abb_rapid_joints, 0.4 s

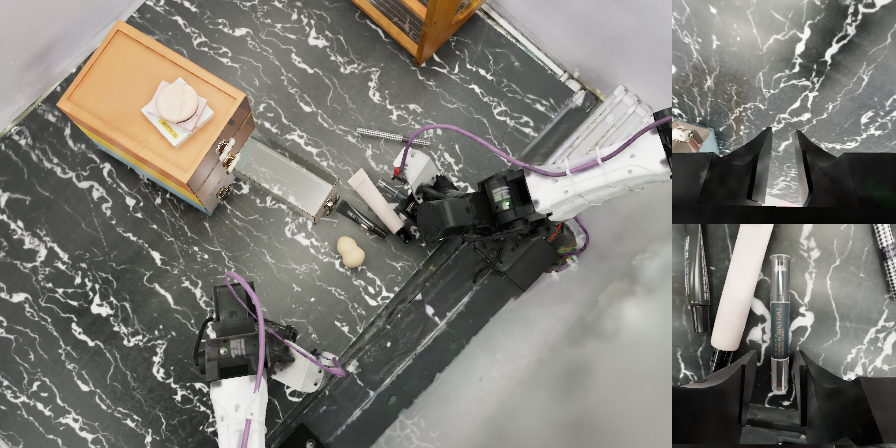R joints 58 48 16 -29 27 42, 143 -186 19, 63 12 -77, 17 -99 -2, 38. L joints -37 73 51 -61 8 116, 195 165 90, 2 -17 -98, -44 88 -17, 22. Camera 46 119 1264, 14 -15 -98, -71 -70 0
T_ROB_R: MoveAbsJ [58.4,48.3,16.3,-28.6,27.3,41.6], vmax, fine, tool0;
T_ROB_R: g_MoveTo 38.1;
T_ROB_L: MoveAbsJ [-36.9,72.5,50.6,-61.1,7.8,115.9], vmax, fine, tool0;
T_ROB_L: g_MoveTo 22.2;

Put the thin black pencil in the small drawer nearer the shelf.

T_ROB_R: MoveAbsJ [58.4,48.6,16.0,-27.1,27.7,41.6], vmax, fine, tool0;
T_ROB_R: g_MoveTo 37.5;
T_ROB_L: g_MoveTo 21.6;
